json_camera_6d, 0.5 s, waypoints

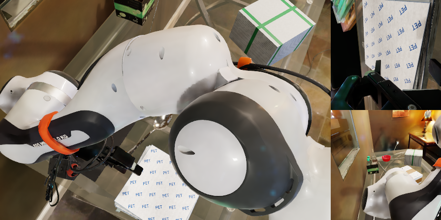R -87 156 729, 69 58 43, -59 12 80, 72. Camera 801, 6 -45 -89
{"arm": {"position": [-0.087, 0.156, 0.729], "rotation": [-0.413, 0.807, -0.422, -0.591, 0.115, 0.798], "gripper": 0.072}}

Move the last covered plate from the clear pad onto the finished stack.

{"arm": {"position": [-0.109, 0.206, 0.706], "rotation": [-0.414, 0.804, -0.426, -0.590, 0.119, 0.799], "gripper": 0.072}}
